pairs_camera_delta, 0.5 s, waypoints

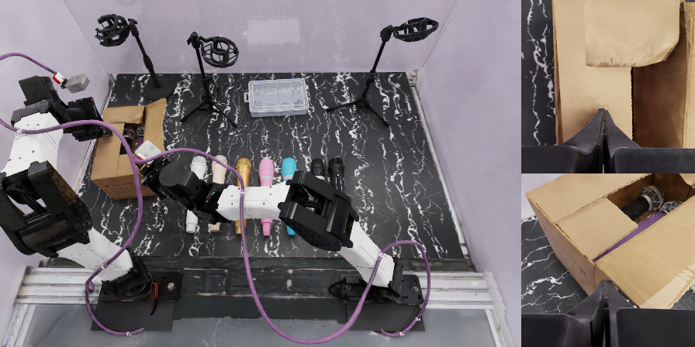R -292 2 803, -80 -40 44, 57 -73 37, 0. L -424 -117 852, 14 -21 97, 97 -18 -18, 0. Camera 834, -2 -49 -87

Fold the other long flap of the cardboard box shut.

R: position x=-47 y=-42 z=-18 rotation rx=-0.9 ry=-6.0 rz=-6.3 | L: position x=+3 y=+12 z=+3 rotation rx=-2.9 ry=+0.6 rz=-0.4
